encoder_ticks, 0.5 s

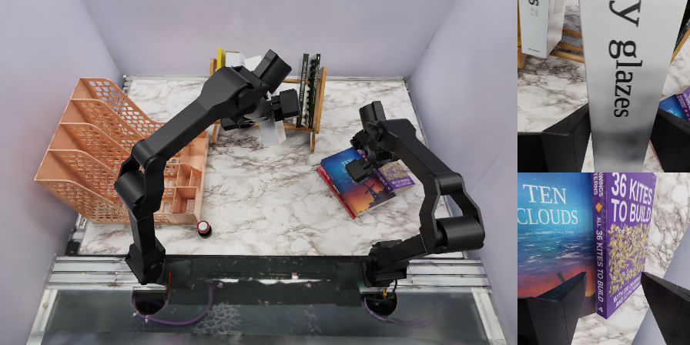R joints 7 84 60 -54 23 -22, 293 -338 112, 23 -37 -90, 39 -81 43, 50. L joints -47 107 117 -68 -13 -50, 336 4 270, 52 -22 -83, 5 -96 28, 39. Camera -169 17 853, 50 0 -87, 1 -100 1
2131,3007,2733,1430,2310,1800,50,1515,3262,3377,1270,1898,1474,39

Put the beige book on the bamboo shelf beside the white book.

2131,3007,2733,1430,2310,1800,51,1614,3323,3452,1278,1823,1749,0
